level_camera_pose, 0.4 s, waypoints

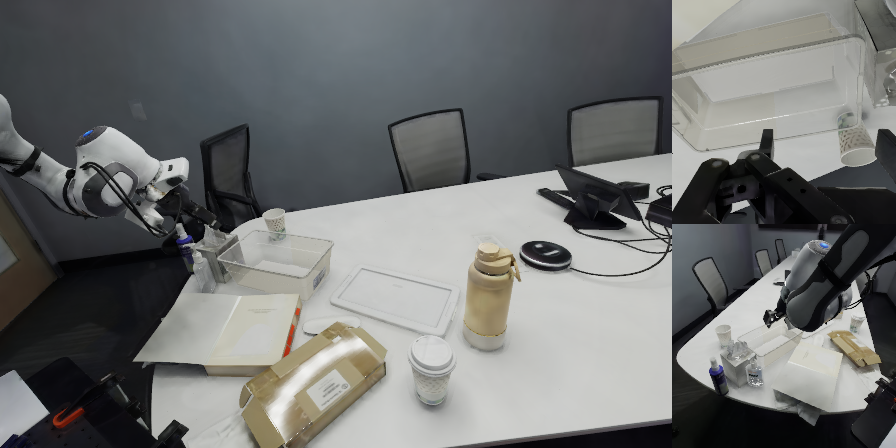R -397 385 804, 30 85 43, -78 -4 62, 75. Camera 653, -6 47 88, 99 12 0
R401596451530585543422496562075

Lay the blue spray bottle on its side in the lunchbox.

R364603466544572554422501562075
